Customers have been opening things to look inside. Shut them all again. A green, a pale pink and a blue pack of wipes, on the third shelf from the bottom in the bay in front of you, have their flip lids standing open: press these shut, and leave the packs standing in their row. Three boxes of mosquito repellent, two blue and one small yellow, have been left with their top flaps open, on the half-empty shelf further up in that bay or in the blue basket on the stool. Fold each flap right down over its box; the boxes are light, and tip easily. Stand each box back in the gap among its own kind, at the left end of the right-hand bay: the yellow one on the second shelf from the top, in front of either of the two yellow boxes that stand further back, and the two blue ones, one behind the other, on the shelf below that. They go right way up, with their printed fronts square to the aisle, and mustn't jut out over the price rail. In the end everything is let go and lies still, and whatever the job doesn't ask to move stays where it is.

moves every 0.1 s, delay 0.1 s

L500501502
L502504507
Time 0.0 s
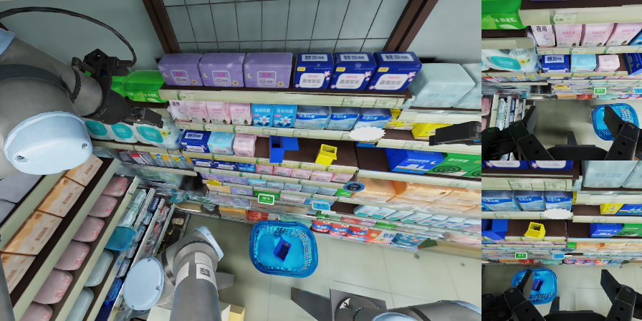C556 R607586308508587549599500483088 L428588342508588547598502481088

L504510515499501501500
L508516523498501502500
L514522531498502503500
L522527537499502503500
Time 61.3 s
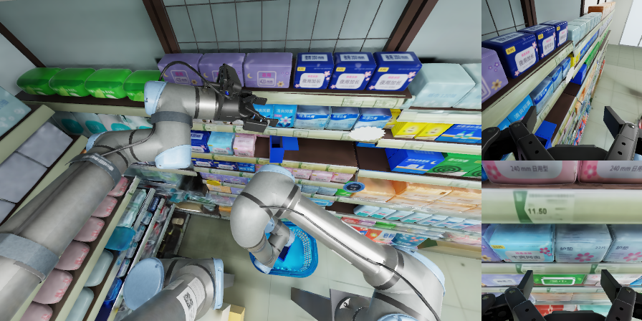C556 R521756359514562577598500482087 L519592349589541522524500403088

R502483500501499500500
R502483500
R502483500501499500500
R501483500
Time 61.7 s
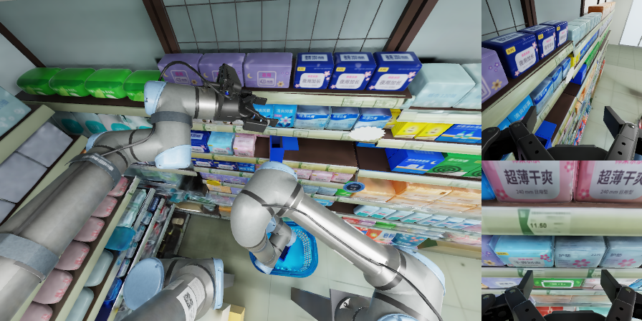C556 R521750358513561578599500483087 L519592349589541522524500403088

R502483501
R502483500
R502483500501499500500
R502483500
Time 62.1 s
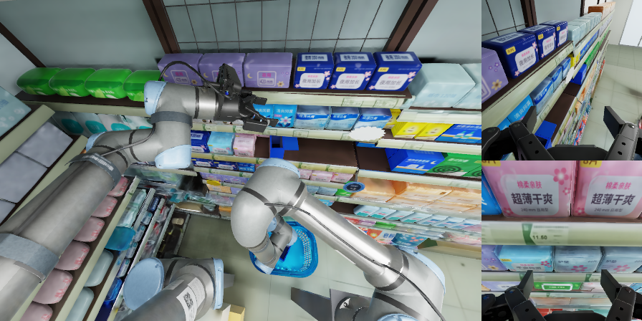C556 R522744359513561578599500483087 L519592349589541522524500403088

R501483500
R502483501
R502484500501500500500
R502484500
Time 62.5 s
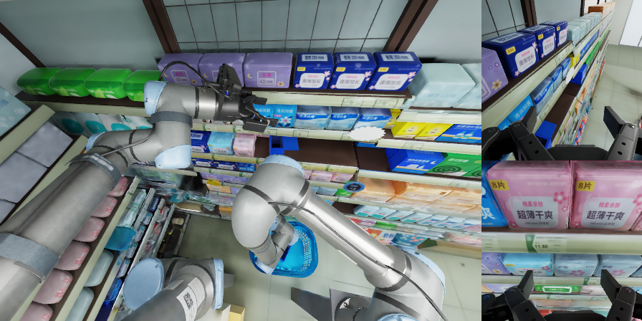C556 R522738359512560579599500484087 L519592349589541522524500403088

R502483500502499500500
R501482500
R502483500
R502483500
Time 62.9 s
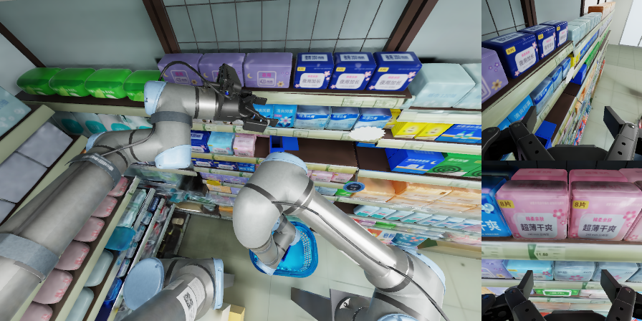C556 R523732358512559580599501485087 L519592349589541522524500403088

R502484501
R502483501501500499500
R502484500
R502483500
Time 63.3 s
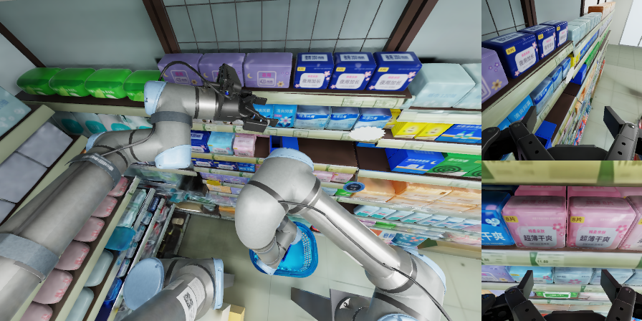C556 R524726359512558581599500485087 L519592349589541522524500403088

R501483500501499500500
R501483500
R502484500
R502483500
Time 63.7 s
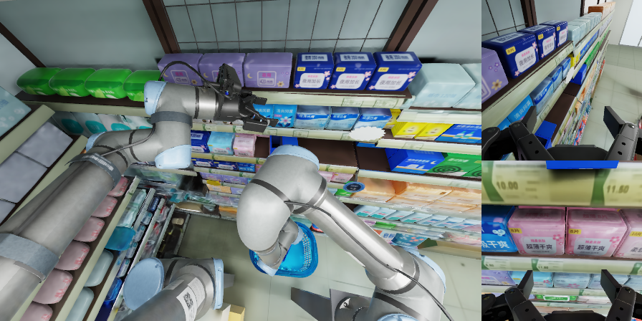C556 R524720358511557581599500486087 L519592349589541522524500403088

R503483500501499500500
R502483500
R502484500
R501483501
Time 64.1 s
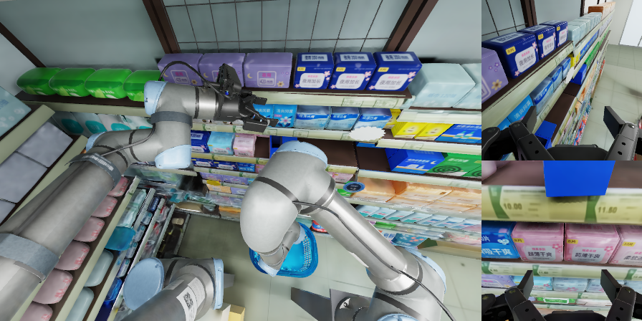C556 R525714358511556582599501487087 L519592349589541522524500403088

R502484500501500499500
R502483500
R503484500
R502483500501499500500
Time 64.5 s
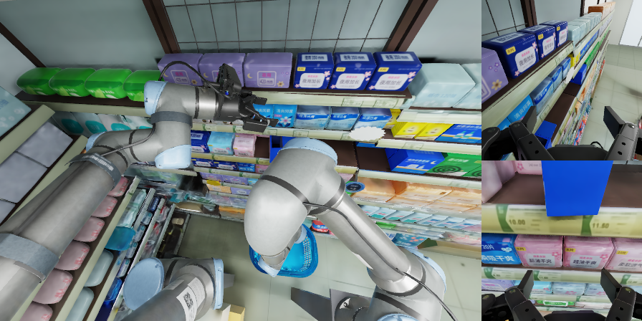C556 R525708358511555583599500487087 L519592349589541522524500403088

R502484501
R501484500
R501483501
R502483501
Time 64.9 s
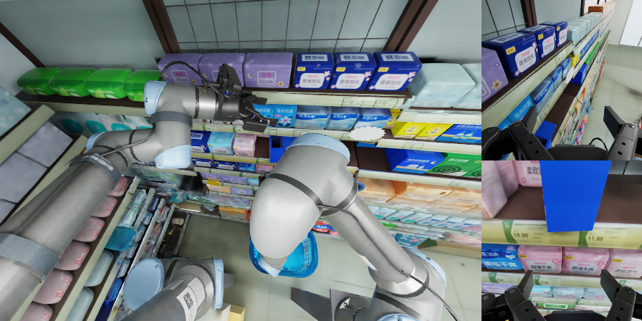C556 R526702359510555583599500487087 L519592349589541522524500403088

R502483501501499500500
R502484501
R502484500
R502485501
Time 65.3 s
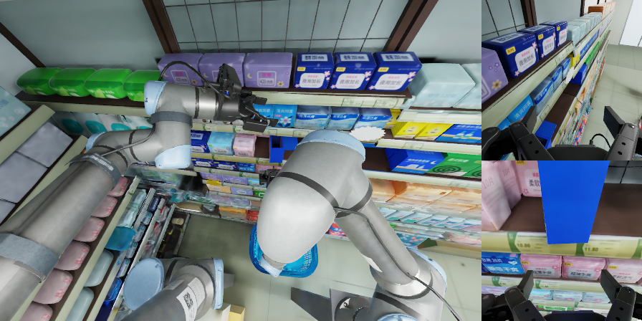C556 R526696359510554584599500488087 L519592349589541522524500403088

R502485502
R501485503
R501484504
R502484503
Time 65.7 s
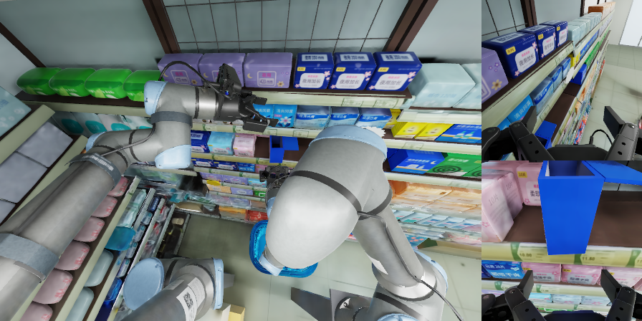C556 R526690360510554584599500488087 L519592349589541522524500403088

R502484504501500500500
R502485503
R502487504
R502490503
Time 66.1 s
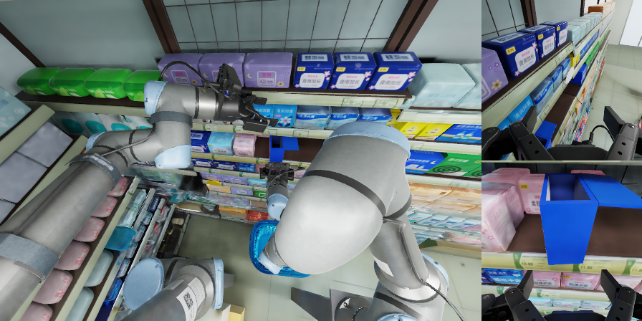C556 R527685361510553584599501488087 L519592349589541522524500403088

R501491503
R500492503
R500490503
R501492503
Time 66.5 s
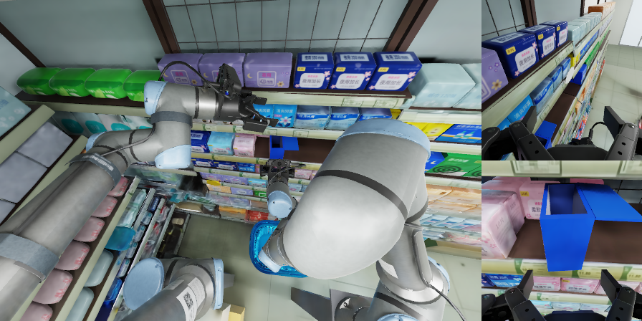C556 R527681362510553584599500488087 L519592349589541522524500403088

R501492503
R501494503
R500494502
R500495502
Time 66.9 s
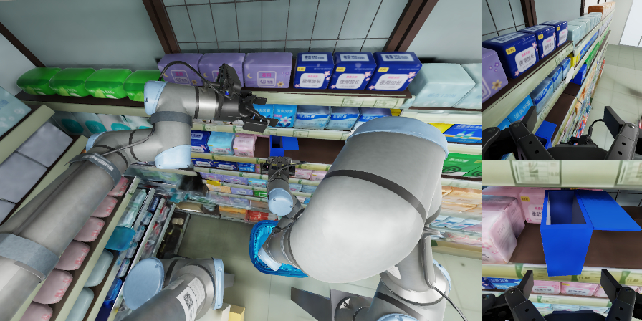C556 R528679363510553584599500488087 L519592349589541522524500403088

R500495502
R501495502
R501496502
R501496502
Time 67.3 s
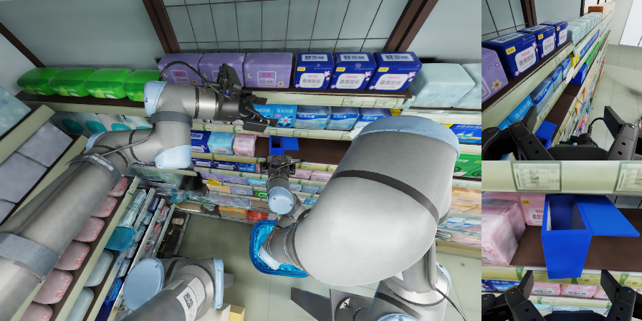C556 R528677363510553584599500488087 L519592349589541522524500403088

R500497502
R500497501
R500497501
R500497501
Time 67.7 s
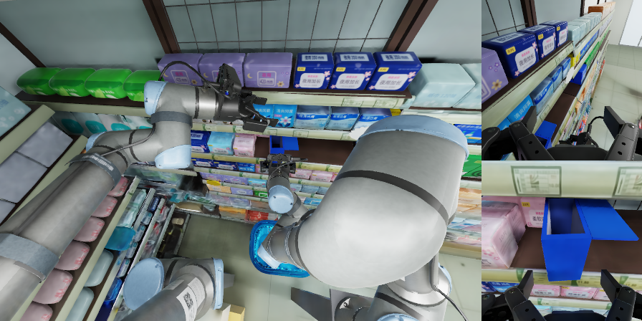C556 R528676364510553584599500488087 L519592349589541522524500403088

R500497501
R500498501
R501498502
R501498502
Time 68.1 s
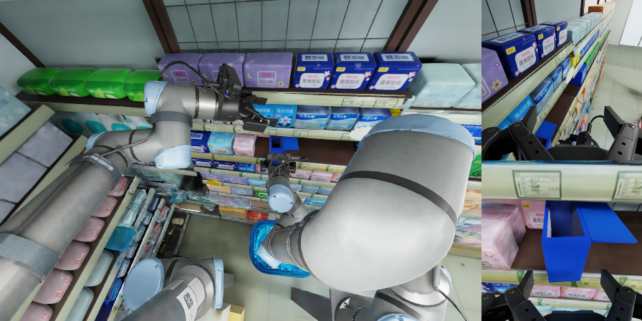C556 R528675364510553584599500488087 L519592349589541522524500403088

R500497502
R500497501
R500497501
hold
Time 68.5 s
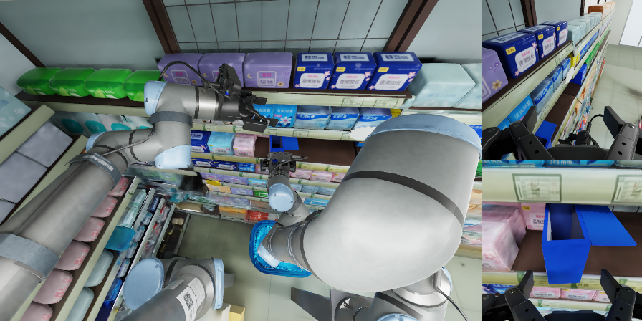C556 R528674364510553584599500488087 L519592349589541522524500403088

hold
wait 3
R500503504500499500500
R501505508
R501506509
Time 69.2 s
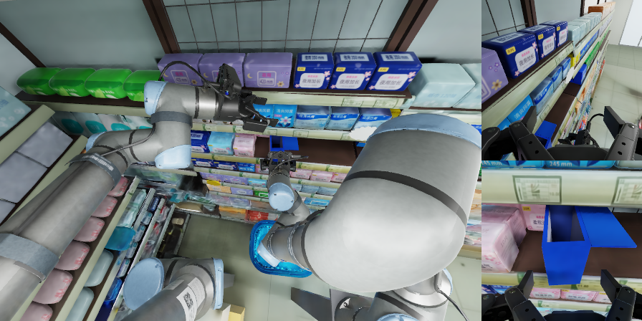C556 R528674365509553584599501489087 L519592349589541522524500403088

R501506508500499499500
R500506507
R500506507
R500505506
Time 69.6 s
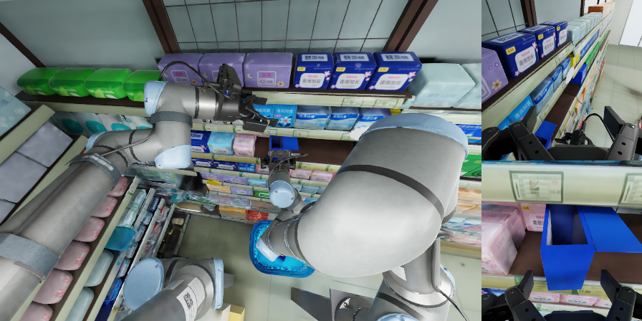C556 R528675368509553584600500490087 L519592349589541522524500403088

R501505505500499500500
R501505505
R501505504
R500504504
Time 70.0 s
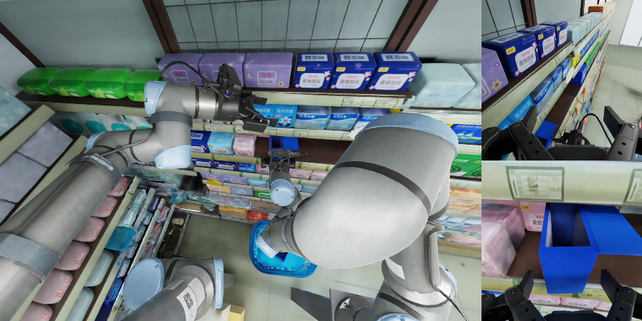C556 R528677370508553585600500491087 L519592349589541522524500403088

R500504504
R500503504
R500503503
R501503502500499500500
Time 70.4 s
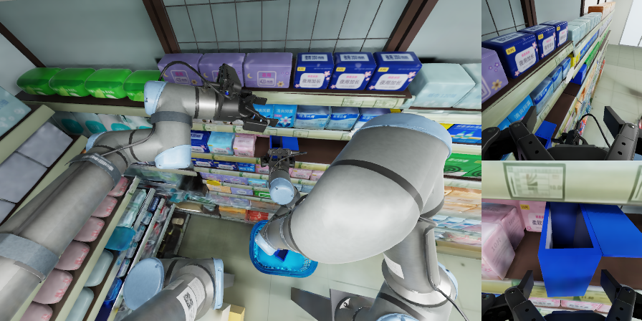C556 R528678371508553585600500491087 L519592349589541522524500403088

R501503502
R501503502
R500503502
R500503502
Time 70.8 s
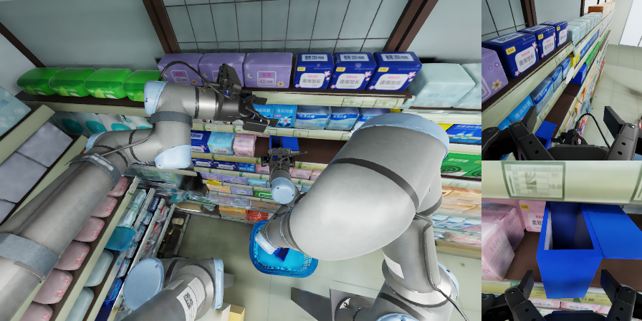C556 R528678372507553585600500492087 L519592349589541522524500403088

R500503502
R500502502
R500503503
R501503503
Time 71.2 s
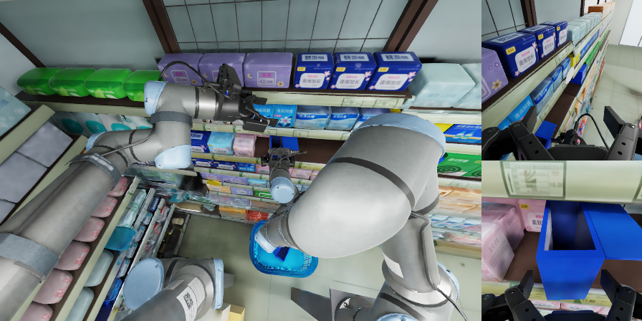C556 R528679373507553585600500492087 L519592349589541522524500403088

R501503502
R500502502499499500500
R500502502
R500502501
